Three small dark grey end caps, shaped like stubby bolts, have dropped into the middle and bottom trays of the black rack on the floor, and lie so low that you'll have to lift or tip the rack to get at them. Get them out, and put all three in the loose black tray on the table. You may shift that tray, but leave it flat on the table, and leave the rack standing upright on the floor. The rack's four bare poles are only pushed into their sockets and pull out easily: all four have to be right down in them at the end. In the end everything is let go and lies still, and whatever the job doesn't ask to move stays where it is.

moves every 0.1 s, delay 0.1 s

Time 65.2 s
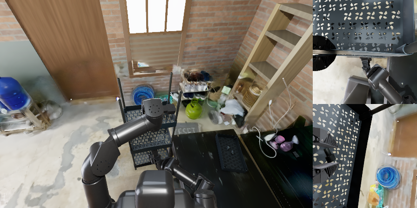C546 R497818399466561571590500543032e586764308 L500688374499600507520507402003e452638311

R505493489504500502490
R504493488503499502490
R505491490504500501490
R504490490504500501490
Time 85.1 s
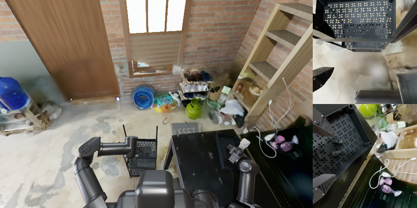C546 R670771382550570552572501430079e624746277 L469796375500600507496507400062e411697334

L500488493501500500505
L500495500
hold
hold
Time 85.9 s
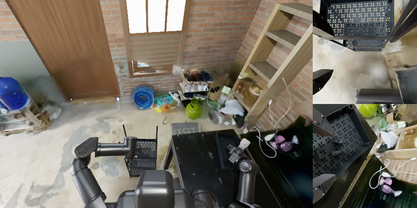C546 R670771382550570552572501430079e624746277 L468792372500600508496508400069e408694333

hold
hold
hold
hold
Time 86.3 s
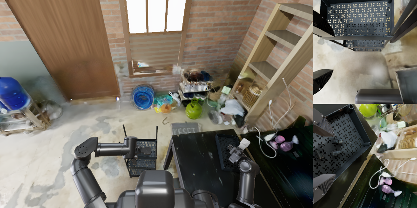C546 R670771382550570552572501430079e624746277 L468792372500600508496508400069e408694333

hold
hold
hold
hold
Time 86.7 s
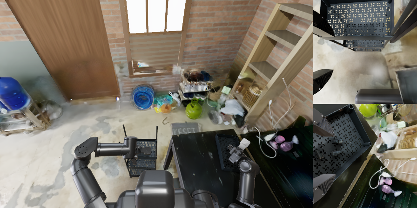C546 R670771382550570552572501430079e624746277 L468792372500600508496508400069e408694333

done
